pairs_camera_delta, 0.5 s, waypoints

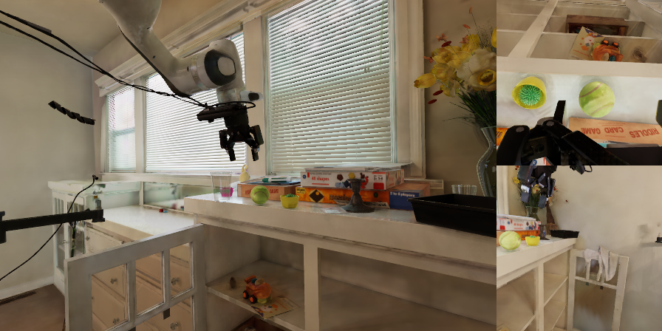R -12 -15 792, 19 95 24, -80 1 61, 87. Camera 143, -3 -100 -1

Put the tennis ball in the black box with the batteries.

position x=+44 y=+40 z=+50 rotation rx=+0.5 ry=-1.5 rz=-1.0
